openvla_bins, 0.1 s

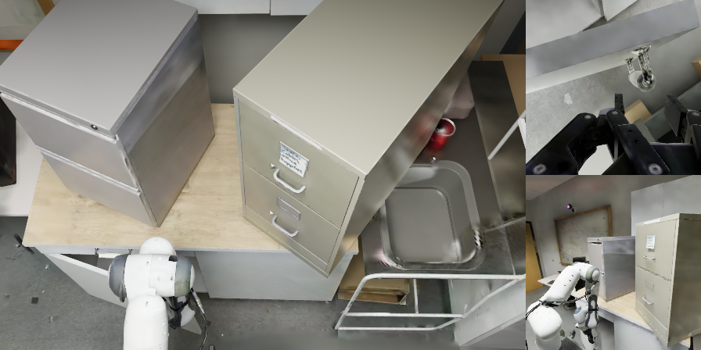R -352 533 1935, 14 28 95, 80 53 -27, 45. Camera 1752, 0 -47 -88

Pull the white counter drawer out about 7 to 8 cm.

127 120 112 138 127 139 130
